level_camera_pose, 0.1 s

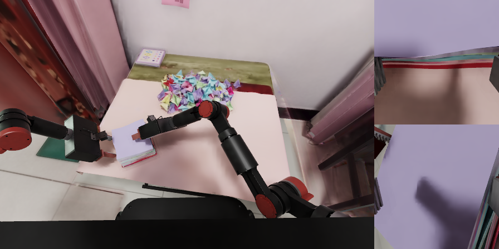R -163 577 348, -75 65 11, 57 57 58, 70. L -285 603 311, 46 87 19, 37 1 -93, 70. Base. Head 0 56. Camera 673, 0 82 57, 100 0 0
R459644337425565511557557558070 L429651328546587519537501407070 B500500500 E500500

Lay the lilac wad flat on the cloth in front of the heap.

R458644337424565510557558558070 L430650328546586519537501407070
